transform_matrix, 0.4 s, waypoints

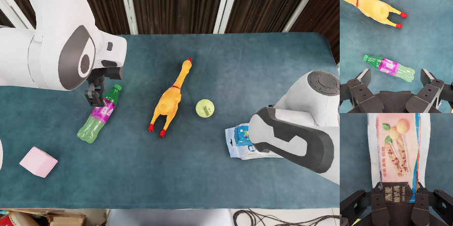R 411 -279 105, 0 0 -100, -99 -13 0, 44. L 452 219 273, 0 -1 -100, -100 -1 0, 85. Camera 133 11 875, 39 4 -92, 7 -100 -1
right matrix: 0.126 -0.992 -0.004 0.411 -0.992 -0.126 -0.001 -0.279 0.000 0.004 -1.000 0.105; gripper: 0.044
left matrix: 0.010 -1.000 -0.003 0.452 -1.000 -0.010 -0.008 0.219 0.008 0.004 -1.000 0.273; gripper: 0.085

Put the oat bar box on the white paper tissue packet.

right matrix: 0.127 -0.992 0.000 0.412 -0.992 -0.127 -0.001 -0.278 0.001 0.000 -1.000 0.105; gripper: 0.076
left matrix: 0.009 -1.000 -0.004 0.452 -1.000 -0.009 -0.009 0.219 0.009 0.004 -1.000 0.273
